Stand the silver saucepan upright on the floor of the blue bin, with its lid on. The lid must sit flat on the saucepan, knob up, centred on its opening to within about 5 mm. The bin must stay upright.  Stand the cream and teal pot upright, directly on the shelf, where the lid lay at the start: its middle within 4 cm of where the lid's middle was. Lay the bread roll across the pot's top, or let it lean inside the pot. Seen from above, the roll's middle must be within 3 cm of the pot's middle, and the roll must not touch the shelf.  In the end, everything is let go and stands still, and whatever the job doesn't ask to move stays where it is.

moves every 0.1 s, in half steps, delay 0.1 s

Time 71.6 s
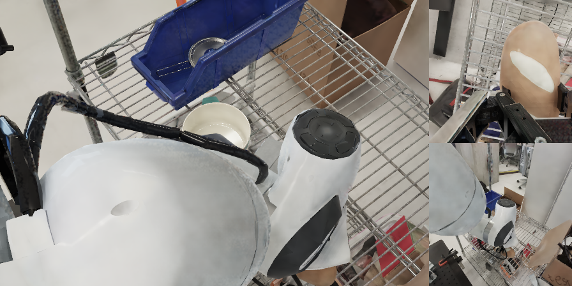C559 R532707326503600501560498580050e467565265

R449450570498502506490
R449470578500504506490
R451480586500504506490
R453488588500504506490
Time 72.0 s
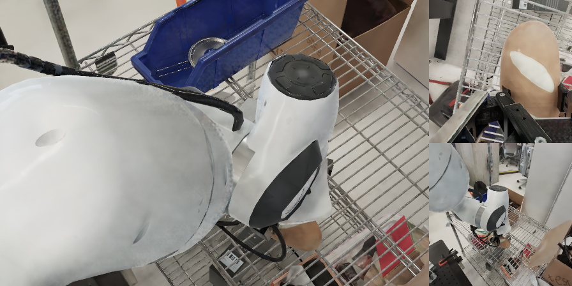C559 R526699337503600500558498581050e462560268

R457492590500506506490
R461494595500506506490
R464498597500506506490
R464502601500506506490
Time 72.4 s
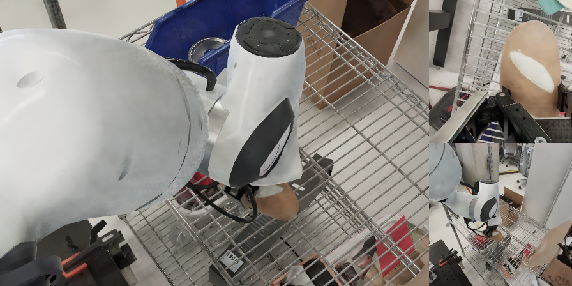C559 R518697349503600500558498581050e460560273

R466506603500506508490
R466510605500506508490
R468514605500506508490
R468518605500506508490
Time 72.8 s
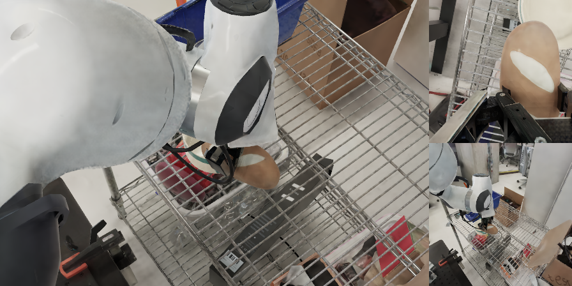C559 R511696361503600500558499581050e459562279

R468522603500504506490
R481520577500504506490
R485526570500504506490
R492530562498504504490
